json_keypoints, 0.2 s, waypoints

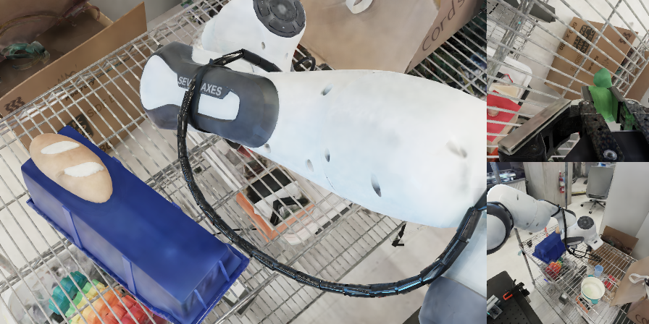R 850 87 95, 52 17 -84, 65 55 52, 23. Camera 337 332 855, 38 -28 -88, -60 -80 0
{"arm": {"points": [787.7, 66.4, 195.6, 835.3, 75.2, 83.7, 863.7, 99.2, 106.1]}}

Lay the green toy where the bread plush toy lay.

{"arm": {"points": [805.6, 76.0, 141.8, 864.4, 91.3, 37.8, 878.0, 101.2, 48.9]}}
